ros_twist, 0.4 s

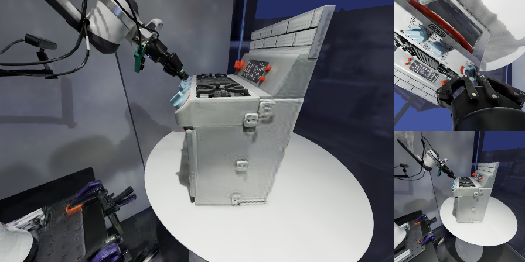R 616 166 365, 55 -45 -70, 19 88 -43, 21. Camera 266 -362 454, 54 69 -48, 78 -62 -2

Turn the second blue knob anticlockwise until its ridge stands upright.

twist: {linear: {x: -0.079, y: 0.010, z: 0.067}, angular: {x: -0.20, y: 0.17, z: 0.27}}
gripper: {position: 0.030}
